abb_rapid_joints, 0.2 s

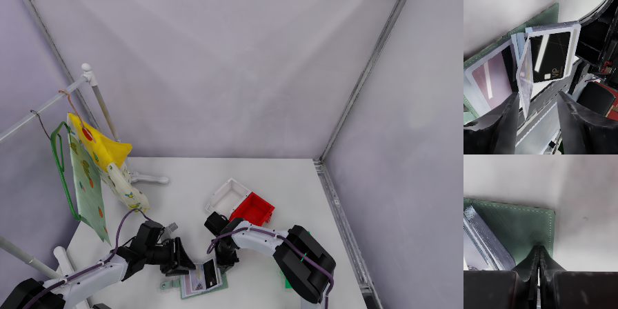R joints 48 109 66 -40 -10 37, 180 -27 17, -6 21 -98, 19 -96 -22, 0. L joints -24 75 25 -6 38 -48, 172 87 67, 15 -75 -65, 13 -63 76, 36. Camera -59 -36 893, 68 -3 -73, -1 -100 3
T_ROB_R: MoveAbsJ [47.6,108.8,65.8,-40.2,-10.1,37.3], vmax, fine, tool0;
T_ROB_R: g_MoveTo 0.0;
T_ROB_L: MoveAbsJ [-24.5,74.5,25.2,-5.6,37.7,-48.3], vmax, fine, tool0;
T_ROB_L: g_MoveTo 36.1;

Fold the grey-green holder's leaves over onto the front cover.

T_ROB_R: MoveAbsJ [47.8,109.1,65.5,-39.6,-9.8,37.5], vmax, fine, tool0;
T_ROB_L: MoveAbsJ [-25.5,77.0,20.2,10.3,43.5,-54.0], vmax, fine, tool0;
T_ROB_L: g_MoveTo 31.8;
